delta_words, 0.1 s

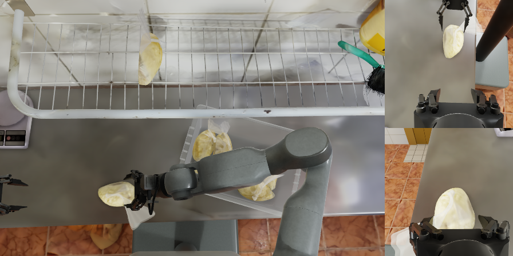R -218 1118 95, -66 75 -5, -7 0 100, 88. L -478 945 69, 42 91 -1, 12 -6 -99, 63. Camera 1158, 2 96 28, 100 -2 0

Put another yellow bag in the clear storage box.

R left 22 down 21 near 6 tipaway 0 open 1 L right 0 tipaway 0 open 1
